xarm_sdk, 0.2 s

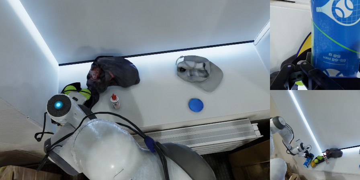R 465 432 136, 19 19 -96, -27 95 14, 76. Camera 178 139 985, 45 0 -89, -1 -100 -1
arm.set_servo_cartesian([464.7, 431.7, 136.2, 171.8, 13.5, -165.8])
arm.set_gripper_position(738)

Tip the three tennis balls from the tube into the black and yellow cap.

arm.set_servo_cartesian([464.1, 432.2, 138.4, 172.0, 14.0, -165.4])
arm.set_gripper_position(354)
